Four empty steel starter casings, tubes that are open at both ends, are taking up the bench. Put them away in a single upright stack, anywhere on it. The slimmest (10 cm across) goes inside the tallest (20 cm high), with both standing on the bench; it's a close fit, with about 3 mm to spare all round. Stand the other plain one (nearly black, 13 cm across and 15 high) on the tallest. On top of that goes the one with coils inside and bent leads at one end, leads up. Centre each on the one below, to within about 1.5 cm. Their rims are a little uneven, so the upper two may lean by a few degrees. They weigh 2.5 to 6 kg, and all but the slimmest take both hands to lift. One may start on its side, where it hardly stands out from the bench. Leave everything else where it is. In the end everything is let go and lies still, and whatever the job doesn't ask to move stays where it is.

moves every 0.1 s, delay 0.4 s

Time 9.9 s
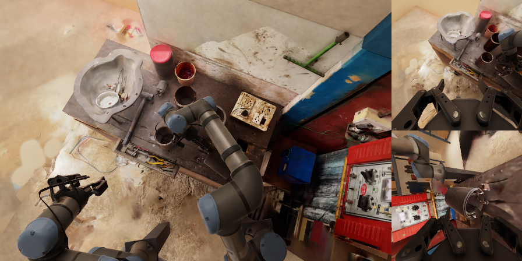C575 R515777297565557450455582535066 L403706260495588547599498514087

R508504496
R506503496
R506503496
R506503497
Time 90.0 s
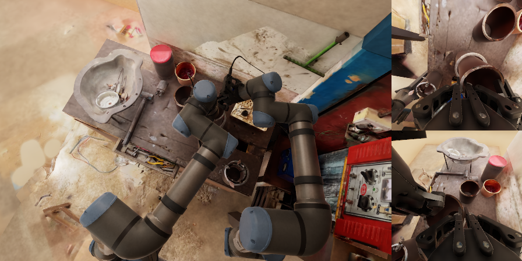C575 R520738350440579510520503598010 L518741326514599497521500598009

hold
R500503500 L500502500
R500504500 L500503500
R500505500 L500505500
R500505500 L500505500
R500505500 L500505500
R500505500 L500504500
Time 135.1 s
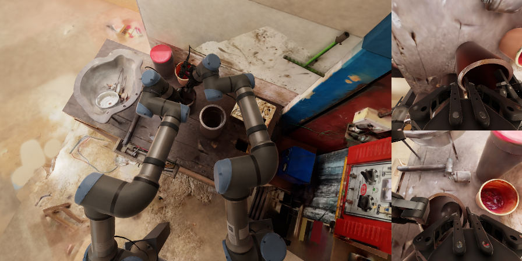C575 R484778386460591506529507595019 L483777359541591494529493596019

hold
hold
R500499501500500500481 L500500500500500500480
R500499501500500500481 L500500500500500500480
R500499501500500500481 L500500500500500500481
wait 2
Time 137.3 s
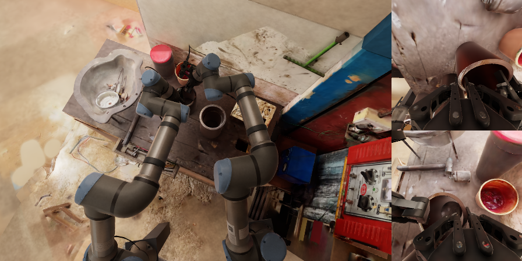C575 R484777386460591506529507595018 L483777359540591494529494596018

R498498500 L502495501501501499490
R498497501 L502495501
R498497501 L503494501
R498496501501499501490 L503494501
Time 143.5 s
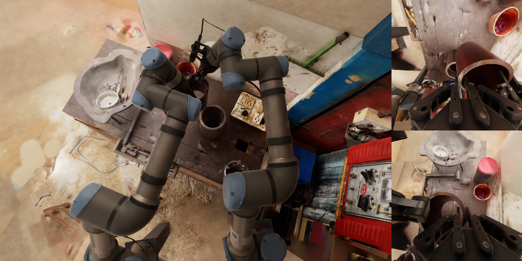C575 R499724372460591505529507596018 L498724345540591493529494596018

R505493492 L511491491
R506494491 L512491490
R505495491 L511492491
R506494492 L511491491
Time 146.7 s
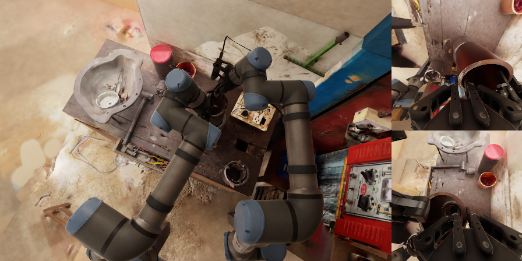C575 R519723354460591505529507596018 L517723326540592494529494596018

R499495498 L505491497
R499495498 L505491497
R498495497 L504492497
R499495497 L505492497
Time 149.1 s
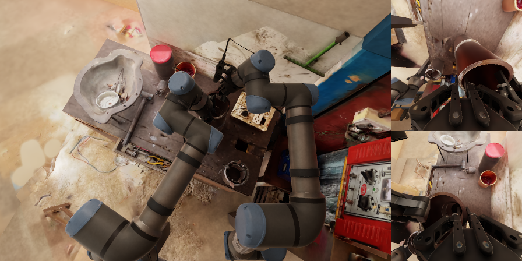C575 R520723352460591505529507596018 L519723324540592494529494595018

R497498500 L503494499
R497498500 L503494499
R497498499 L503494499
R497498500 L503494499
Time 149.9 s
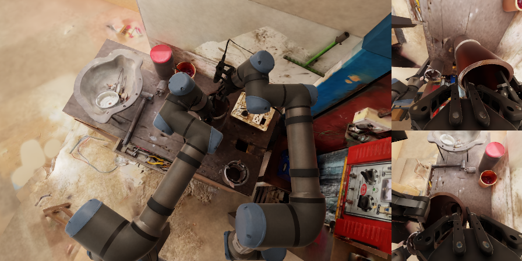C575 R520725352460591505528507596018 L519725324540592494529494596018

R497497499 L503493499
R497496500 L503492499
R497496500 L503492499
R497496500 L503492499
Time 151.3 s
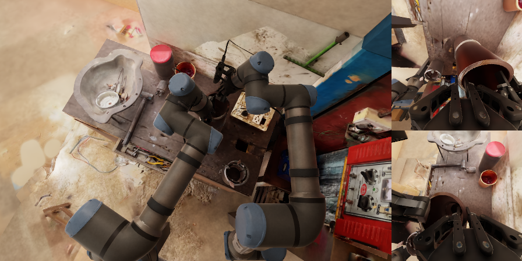C575 R520725352460591505528507596018 L519726325540592494529494595018

R497498499 L502494499
R497498499 L502494499
R497498499 L503494499
R497498499 L503494499
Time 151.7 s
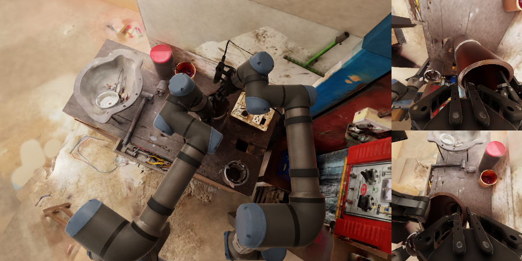C575 R520726352460591505528507596018 L519726325540592494529494595018

R497498499 L503494499
R497498499 L503494499
R497498499 L503494499
R497498499 L503494499
R497498499500500501514 L503494499501500498514
R497498499500500501510 L503494499501500498510
R497498499500500501510 L503494499501500498510
L500495499
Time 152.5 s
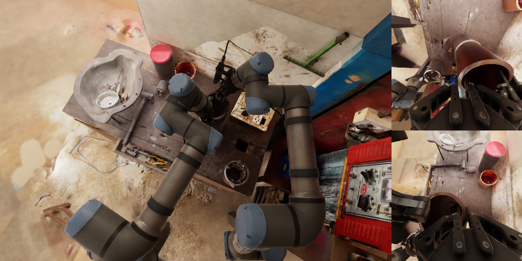C575 R520726352460591506528507596018 L519726325540592494529494595018

L499497499
hold
hold
hold
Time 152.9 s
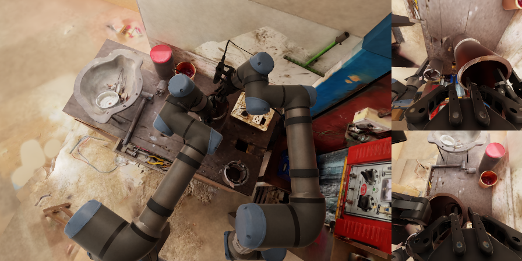C575 R520726352459591506528507596028 L520725324541591495529493595028

hold
hold
hold
hold
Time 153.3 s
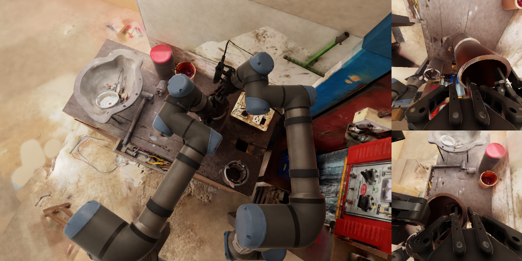C575 R520725352459591506528507596028 L520724324541591495529492595028

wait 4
R501497500 L499497500
R503494500 L498495501
R507485499 L495488501
R510479499 L492482501
R516475492501498500500 L491479497499498500500
R519476485502495500500 L492478494499495500500
R518484482502494500500 L496486492499493500500
R512494484501494500500 L499494494499494500500
R508500486501495500500 L502501494499495500500
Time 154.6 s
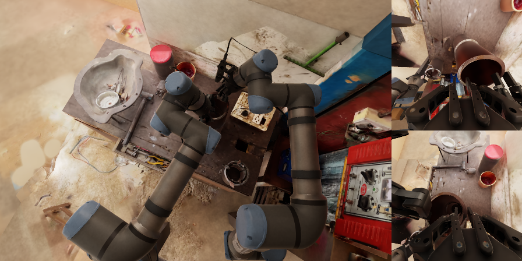C575 R522719351459591505528507596028 L517719324541591495529493596028

R508500485501495501500 L502501494499495499500
R508500485501495501500 L502500493499495499500
R509501486501495501500 L502500493499495500500
R508501486501494500500 L503500493498495500500
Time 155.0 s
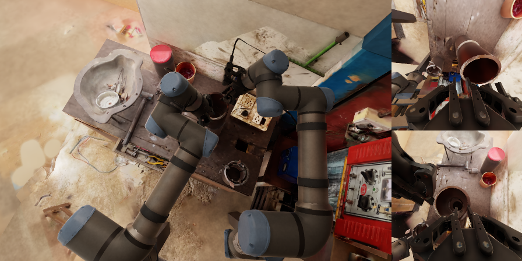C575 R527715344459591504521505598028 L516716322542591497521494598028

R507500489501496500500 L502501494499496500500
R507500488501496500507 L501501495499496500505
R508501488501496500507 L502500494499495500505
R509501485501494500506 L502500493499494500505
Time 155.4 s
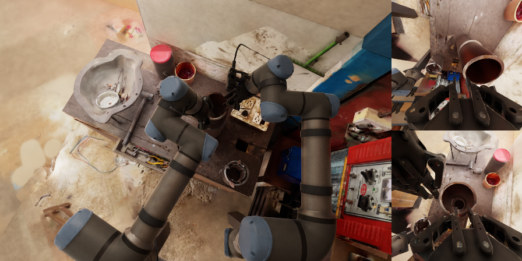C575 R530715339458591502514504599028 L517716320543590498515495599028

R508500486501494501500 L502500493499495500500
R508500485501495501500 L502501493499495500500
R508500486501495501500 L502501493499495500500
R508501485501495500500 L502501493499495500500
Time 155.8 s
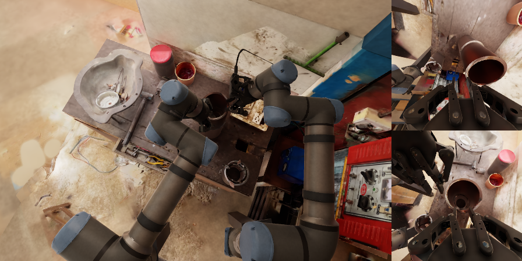C575 R532715334458591501508503600035 L517716318543590499508497600033

R507501489501496500500 L502500495499496500500
R507501489501496500500 L502500495499496500500
R508500488501496500500 L502501494499495500500
R509501485501495500500 L502501493499495500500
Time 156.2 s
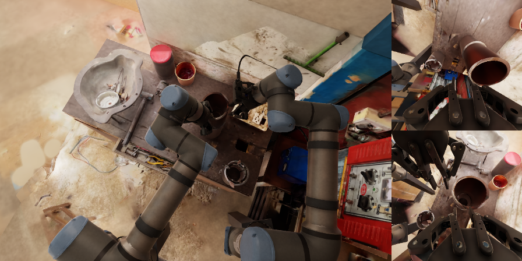C575 R535715329457590499501502600035 L517716315543590501502498600033

R509501485501495500500 L502501493499495500500
R509501486501494501500 L502500493499495499500
R509500486501495501500 L502500493499494500500
R508500486501495501500 L502500494499494500500
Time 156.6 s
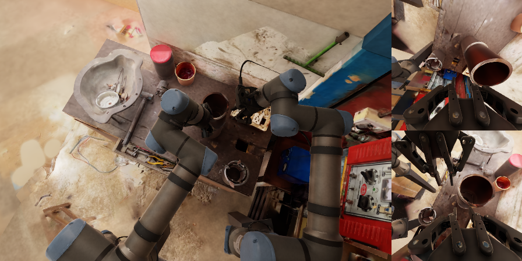C575 R537715324457590498496500600035 L518716313543590502496499600033

R506500488501496500500 L502501495499496500500
R507501488501495500505 L502501495499496500500
R507501488501496500505 L502501494499496500500
R509501486501495500505 L503501494499495500500
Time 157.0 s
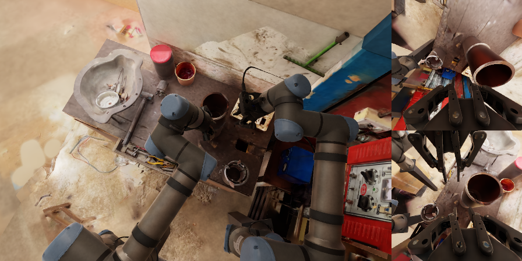C575 R540715319456590496490499599035 L518716311544590504489501599033

R508501486501495500500 L502502494499495499500
R509501485501494500500 L502502494499495500500
R508501485501495501500 L502502494499495500500
R509500485501495501500 L503501494499495500500
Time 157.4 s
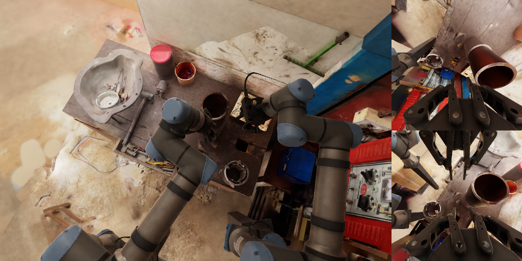C575 R542716314457590495484498599040 L519716309544590505484502599033

R507500489500496500500 L502501495499496500500
R506501489500496500500 L502502495499495500506
R506503488501495500500 L502503496499495500506
R507503486502494501500 L503503495499494500506
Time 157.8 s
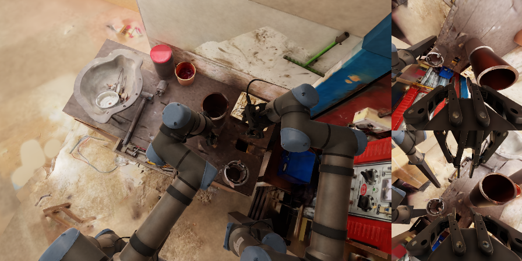C575 R545716309457590493477497597040 L519717307544590507478503597033

R508503485501494500500 L502502495499495500500
R508503485501495500500 L503503494499495500500
R508504485501495500500 L502503494499494499500
R507504486501495501500 L503503494499494500500
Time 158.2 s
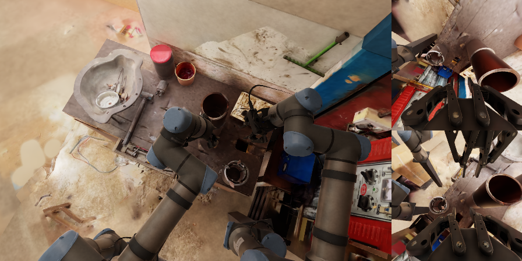C575 R547716304457590491471495596040 L520717305544590508472505596039

R506503490500496501500 L502502496499496500500
R504505490 L504504495
R504507489 L504507494
R504510487 L506510491
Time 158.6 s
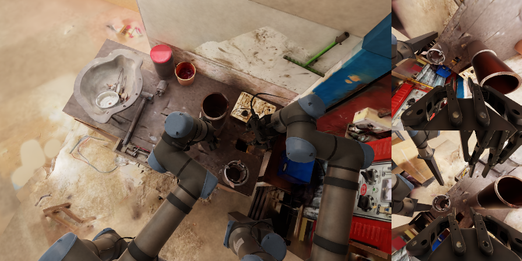C575 R550717299457590489465494593040 L520718303544589511465506593039

R504509488501499500500 L505510492500499500500
R504510488 L505510491
R504509487 L505509492
R504510487 L506509492
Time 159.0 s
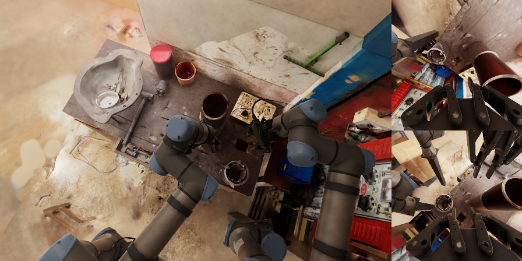C575 R551720294457590488463494593040 L522720301543590510464507593039

R503507491 L505507494
R503509492 L505508494
R503510492 L505510495
R502513489 L506513494
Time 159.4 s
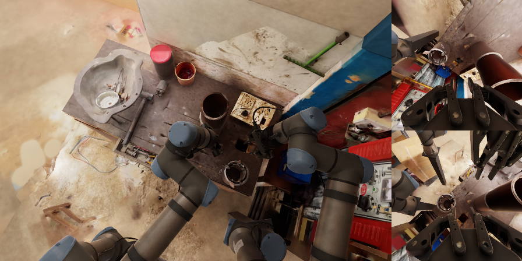C575 R552723290457590489462494592040 L523724298543590511463507593039

R502512489 L506513495
R502512489 L506513495
R502512490 L506512495
R502512490 L507513494
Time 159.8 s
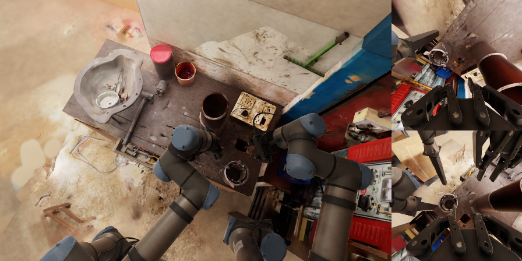C575 R553726286457590489462494592040 L525727296543590511463507593039

R502510492 L506511495
R502510491 L505511496
R502511491 L505512496
R502513489 L506514495
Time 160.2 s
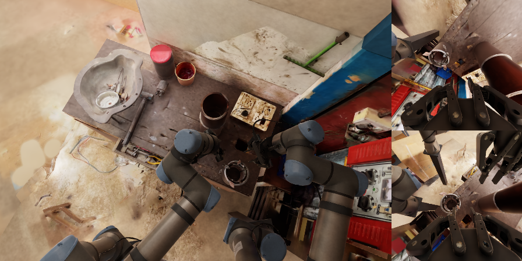C575 R553731282457590489462494592040 L527731294543589511463507593039

R502512490 L507514495
R502512489 L507514495
R502512490 L507515495
R502513489 L506515494
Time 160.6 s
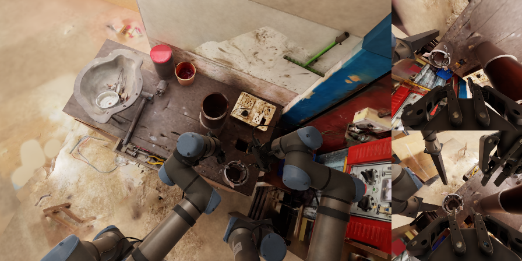C575 R553735278457590489462494592040 L529735293543589511463507593039

R502510492 L505512496
R502510491 L505512496
R502510492 L506513496
R502513490 L506515494
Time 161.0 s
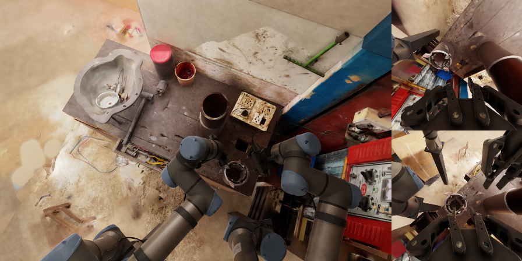C575 R554739274457590489462494592040 L531739291543589511463507593039

R502513490 L506515495
R502513489 L506515495
R502512489 L507515495
R502512490 L507514494
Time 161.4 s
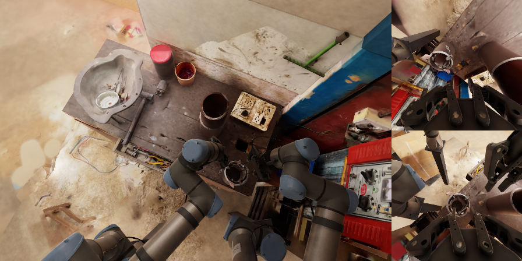C575 R554743271457590489462494592040 L532743289543589511463507593039

R502510492 L505512496
R501511493 L505513496
R501513494 L505515496
R501515493 L506517495
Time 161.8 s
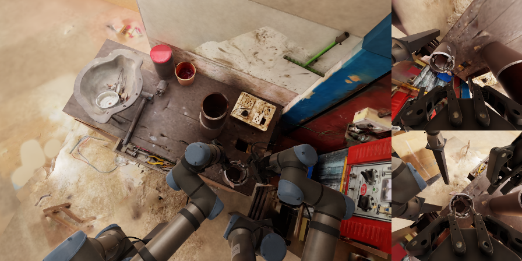C575 R554747267457590489462494592040 L534747287543589511463507593039

R501515493 L506517495
R501515493 L507517495
R501515493 L507517495
R501514493 L506516495
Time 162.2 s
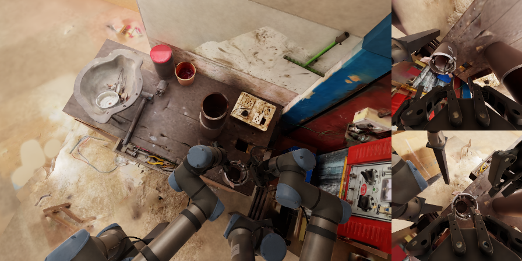C575 R555752264457590489462494592040 L536752286543589511463507593039

R501510495 L504513496
R501509497 L504512497
R500509498 L504512498
R500511498 L504513497
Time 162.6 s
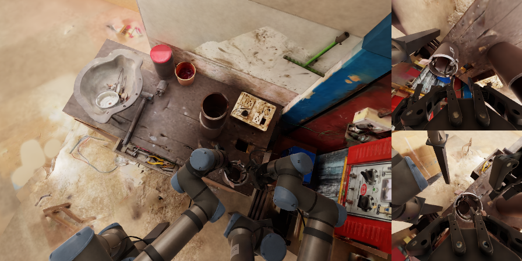C575 R555757261457590489462494592040 L538757284543589511463507593039

R500510498 L503512497
R500509499 L503510497
R500508499 L503509498
R500507499 L503509498
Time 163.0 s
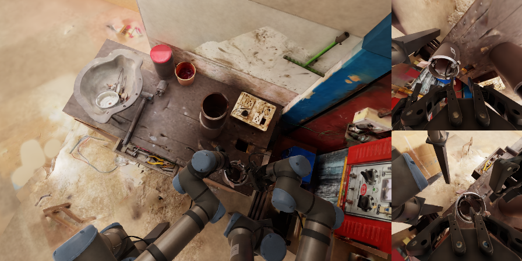C575 R555760260457590489462494592040 L539761283543589511463507593039

R500506498 L503509499
R501506499 L502508498
R501505499 L502507499
R501505500 L502507498
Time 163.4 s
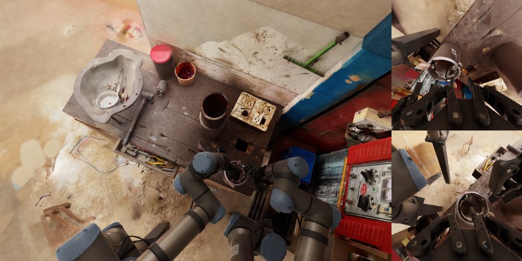C575 R554763260457590489462494592040 L540763282543589511463507593039

R500504499 L502506499
R500504500 L502506498
R500504500 L501505499
R501504500 L502506499
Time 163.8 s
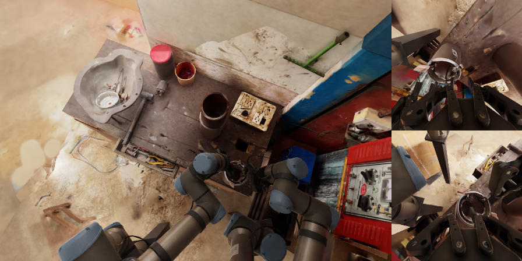C575 R554765259457590489462494592040 L541765282543589511463507593039

R500504499 L501505499
R500503499 L502505499
R500503500 L501505499
R501503500 L502505499
